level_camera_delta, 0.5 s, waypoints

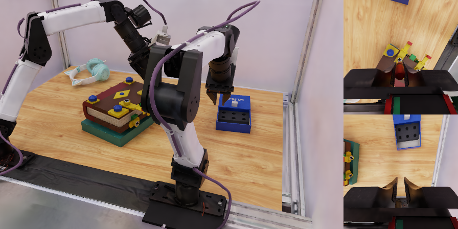R 146 438 811, 18 82 55, 95 -1 -31, 20. L -90 425 970, 55 84 -4, -2 -3 -100, 21. Camera 623, 0 52 86, 100 0 0

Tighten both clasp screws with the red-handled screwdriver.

R500500500500500500501 L500505500500500501479
